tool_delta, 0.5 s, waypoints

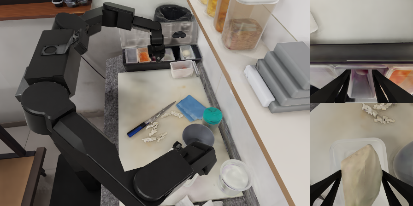R 110 850 377, -38 86 33, 65 0 76, 84. L 8 852 1078, -1 99 17, -100 0 -10, 47. Camera 922, 0 77 64, 100 0 0

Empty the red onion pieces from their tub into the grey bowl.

R496497508500500500515 L494501482499499500518
